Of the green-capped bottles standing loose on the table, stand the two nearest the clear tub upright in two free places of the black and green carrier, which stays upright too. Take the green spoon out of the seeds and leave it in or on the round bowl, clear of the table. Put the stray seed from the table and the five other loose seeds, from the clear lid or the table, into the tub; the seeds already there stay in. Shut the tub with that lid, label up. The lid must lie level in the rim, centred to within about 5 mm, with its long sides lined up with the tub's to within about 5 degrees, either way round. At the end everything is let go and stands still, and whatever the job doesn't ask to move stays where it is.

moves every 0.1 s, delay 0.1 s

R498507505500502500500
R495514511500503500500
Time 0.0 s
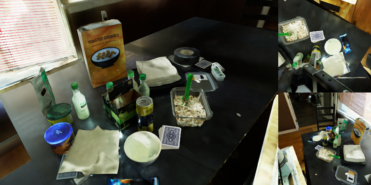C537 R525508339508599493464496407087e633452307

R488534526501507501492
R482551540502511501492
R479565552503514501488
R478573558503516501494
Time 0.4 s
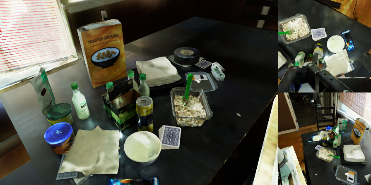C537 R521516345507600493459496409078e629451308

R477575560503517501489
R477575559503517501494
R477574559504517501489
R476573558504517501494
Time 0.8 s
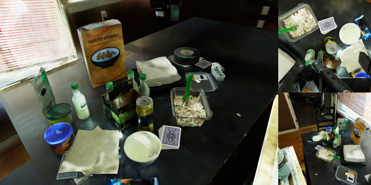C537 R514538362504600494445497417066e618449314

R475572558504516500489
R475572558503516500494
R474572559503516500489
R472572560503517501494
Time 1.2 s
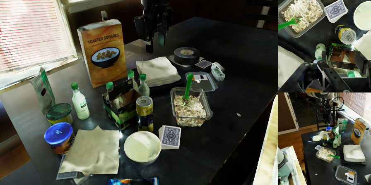C537 R508560378502600496432498426054e604449325

R473564556503515501489
R474557551503513500500
R479541539503510500495
R483528529502507500500
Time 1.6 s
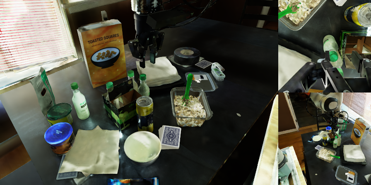C537 R502580393501600497423499437043e590453338

R488513519502505500500
R493503513502503500500
R496498509502502500500
R498497507
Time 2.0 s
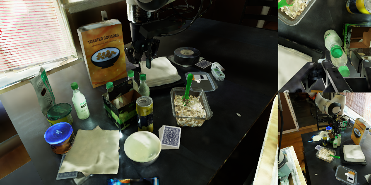C537 R498586397500600497420499440042e584457343

R499498506
R500498506
R500499505
R500500503
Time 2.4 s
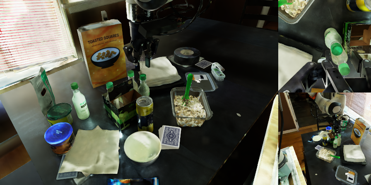C537 R498585398500600499420499441042e584457343

R500500502
hold
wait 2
R500510500
R499519500
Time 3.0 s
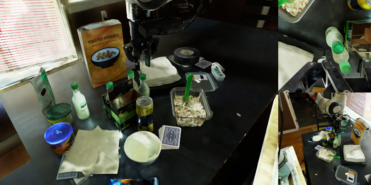C537 R498585399501600499419500441042e583457344

R499529500
R499536500
R499532500
R500525499
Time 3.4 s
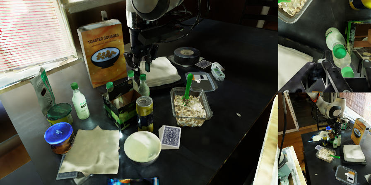C537 R498592399501600499419500441042e580459346

R500513499
R500504499
hold
R500498499
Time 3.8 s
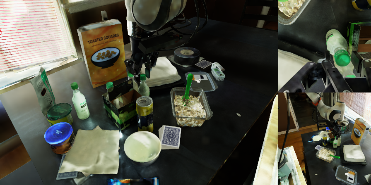C537 R498598399501600498419500441042e578461348

R500497499501500501490
R500497499501500501490
R501498498501500500461
R502498498500500500469
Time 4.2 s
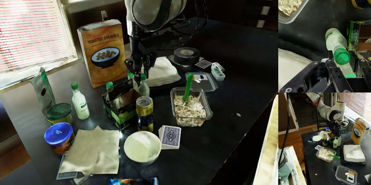C537 R497597399500600499419500441029e578461348

R502498498500500500471
R503499498500500500475
R503499498500500500475
R502499498500500500475
R502499498
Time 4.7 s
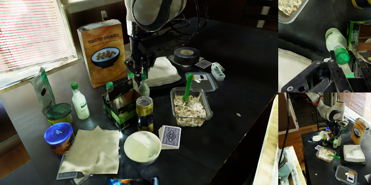C537 R497597399500600499419500441025e578461348

R501499499
hold
hold
hold
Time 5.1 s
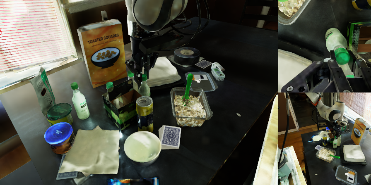C537 R498597399501600499419500441025e578460347

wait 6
R499491500
R499483500
R500461500
R501441499
R502423497
R501411496
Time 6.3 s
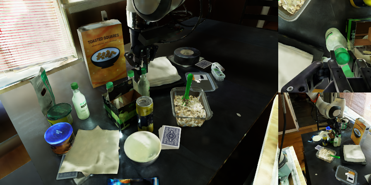C537 R497588400500600501419500441025e582458344

R501407495
R501407494
R498410492497499499490
R495413491497498499490
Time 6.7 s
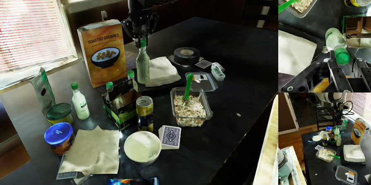C537 R498557400500600502418501442025e593452335

R478437475498498498490
R463461460499498496490
R450497448499499495490
R445524444500499493490
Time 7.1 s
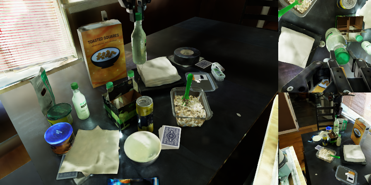C537 R493540393500600503419501441025e596450331

R450536454501499493490
R456539466501500493490
R465530481501500495490
R471521492501500497490
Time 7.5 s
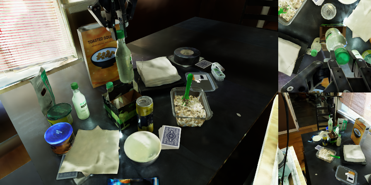C537 R482548375505600504420507441025e589452332

R479511501
R484505505
R488502506
R490501505
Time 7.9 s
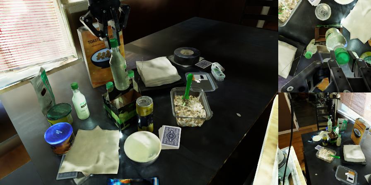C537 R478552373507600504420508441025e584454333

R491502505
R491503504
R492503504
R495503502
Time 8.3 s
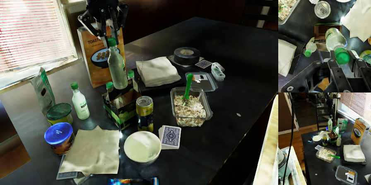C537 R476551374506600505420508441025e584454334

R498502502
hold
R503498500
R504498499
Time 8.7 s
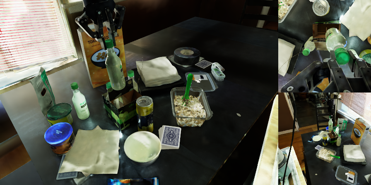C537 R474553375507600505420508441025e582455335

R503498498
R503499498
R503499499
R502499499
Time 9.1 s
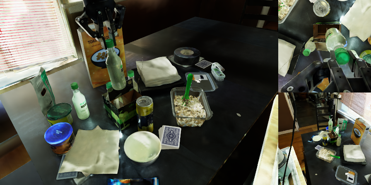C537 R475552375507600505420509441025e581456335

R502499500
R502499500
R500501501
R498503501
R498510502
R498516502
R497525503
R496532505
R494535505
R493536506
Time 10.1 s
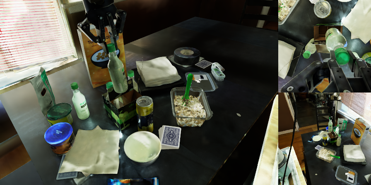C537 R475558375509599504420510441025e580456336

R494533505
R494530504501501503490
R495525503501501503490
R496521503
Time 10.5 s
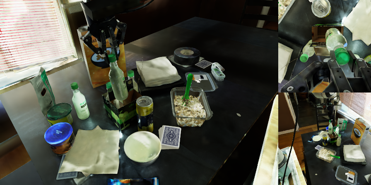C537 R475565375509600504420510441025e577458338

R497517503
R497514503
R496511502
R495510501
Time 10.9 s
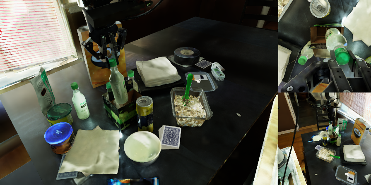C537 R475568375509600504420509441025e577458338

R493509500
R492508499
R491509498
R490509497
R490510497
R491511498
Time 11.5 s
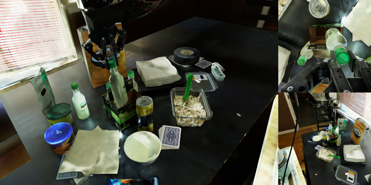C537 R474569375509600504420509441025e576459338

R492513500
R494515501500500503490
R496518503499500504490
R499520504499500505490
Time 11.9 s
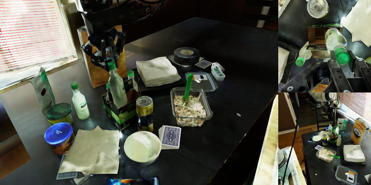C537 R474570374508600504420509441025e576459339

R502524506498500506490
R504527506497500506490
R504531505496500506490
R503535503496499506490
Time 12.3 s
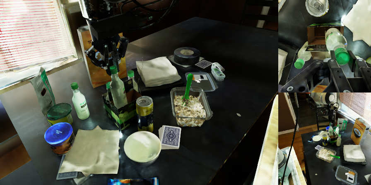C537 R475576376505600504419506442025e575459340

R502537502496499505490
R501539501497499505490
R499538500497499504490
R499537499498499503490
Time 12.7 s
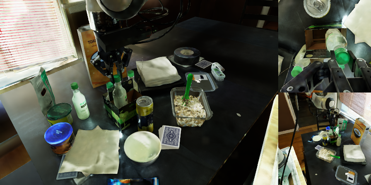C537 R476586377503600501419503442025e574461342

R498532499498499503490
R498527499499499503490
R498521500499499503490
R499516500
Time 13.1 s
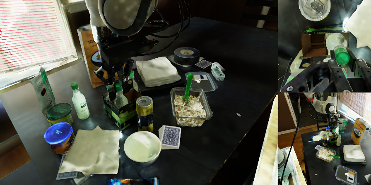C537 R476593376502600500419502442025e571463344

R499511501
R499508501
R499506501
R499506501
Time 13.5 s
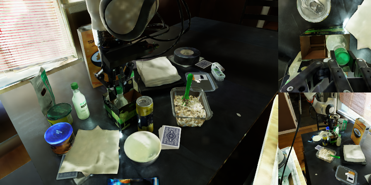C537 R476595376502600500419501442025e570464344

R499505500
R499504499
R499502498
R498500498
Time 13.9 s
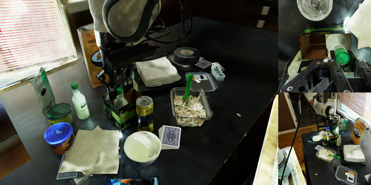C537 R476596377500600500419500441025e570464344

R499499498
hold
hold
hold
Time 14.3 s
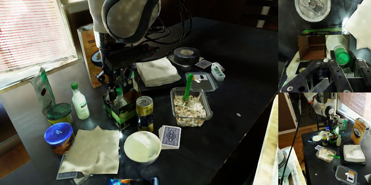C537 R476596376500600500419500441025e570464344

hold
R500499501500500500515
R500499501500500500515
R500499501500500500515
R500499500500500500508
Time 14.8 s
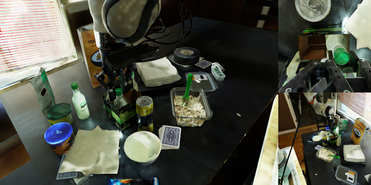C537 R476596376500600500419500441041e570464344

R501490500
R501482500
R506460510
R511442519
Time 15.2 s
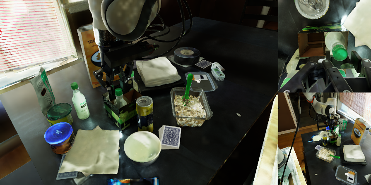C537 R475593377498600500419499441040e571463343

R523453544499500498506
R532472564499501497506
R535497570499501497507
R533516566498500497500
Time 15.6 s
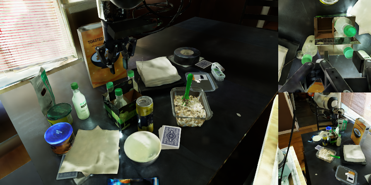C537 R479579390497600501419499441047e577459343

R523521547498500497500
R512520530498499497500
R502515514
R497510505
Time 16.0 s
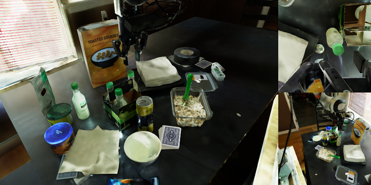C537 R488582405499600501419500442049e578460347

R496507502
R497506501
R497506501
R498506500
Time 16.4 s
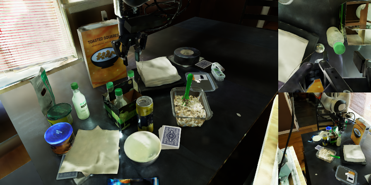C537 R487583406499600500419500441049e577461348

R499505500
R500503499
hold
R501499500
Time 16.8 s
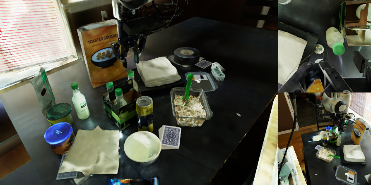C537 R487585406500600499419500441049e576462349

R502498501
R502498501
R502499501
R502499501
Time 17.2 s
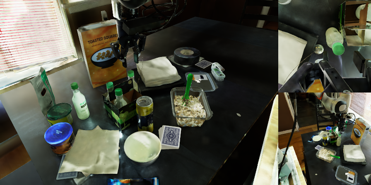C537 R487585406500600499419500441049e576463350

hold
hold
hold
hold
R500508499
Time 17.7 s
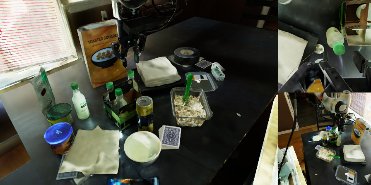C537 R487585406501600499419500441049e576463350

R498518499
R497529499
R496538500
R494535501
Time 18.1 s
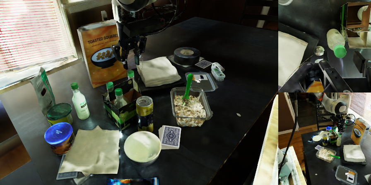C537 R487588406502600499420501440049e575464351

R494529502
R494518502501502502500
R494510503502502502500
R494505503502502503500
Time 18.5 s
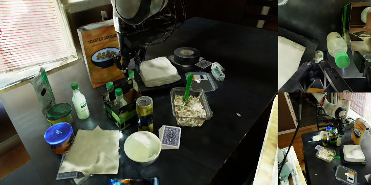C537 R487596405503600498420501440049e572466353

R494503504502502503500
R495503503502502502483
R496503503502502502483
R497504502501502502460
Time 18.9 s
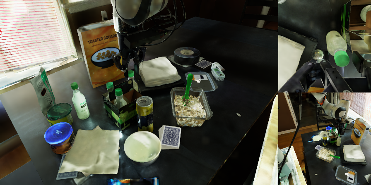C537 R486596406501600499420500441036e572467353

R498504501501501501464
R500503500501501500472
R501503500500500500475
R501503500500500500475
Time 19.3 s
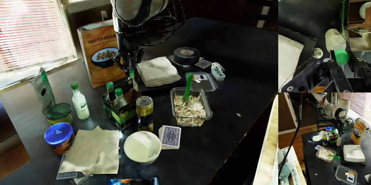C537 R486596406500600499419500442025e572467353

R501503500500500500475
R502503500
R502503499
R502503499
R502503499
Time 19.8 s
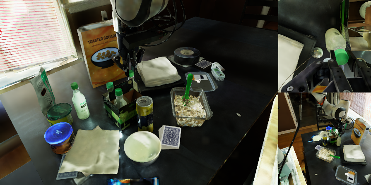C537 R485596406500600500419500441025e573466352

R502503499
R502503499
R502503499
R502503499
R502503499
R502495499
R502487499
R502464499
R502441499
R503415498
R502395497
R502386495
R502385493
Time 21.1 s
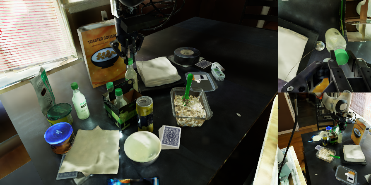C537 R485579408500600501419501442025e577462349

R502389488
R502394484497498500490
R505426463495498503490
R508457444493498505490
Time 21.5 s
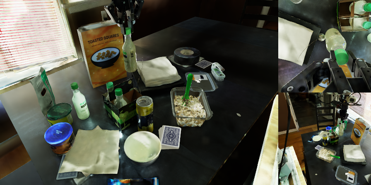C537 R486551407500600502418501443025e585456342

R511490437493497505490
R515511437493497504490
R513513452495498504490
R511507465497499505490
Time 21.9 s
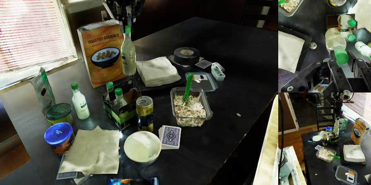C537 R488551391497600496419495442025e590452336

R507496479498499504490
R504487486499499504490
R501482490499499504490
R500480491499499504490
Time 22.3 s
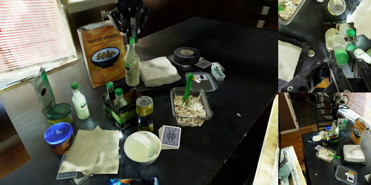C537 R490555388496600495419494442025e592452334

R499481491499499503490
R499481492499499503490
R500484493
R502489495
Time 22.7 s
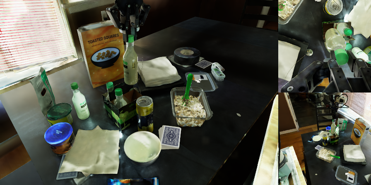C537 R489552387494600495419492443025e594451333

R504495497
R504500499
R503502500
R501502501
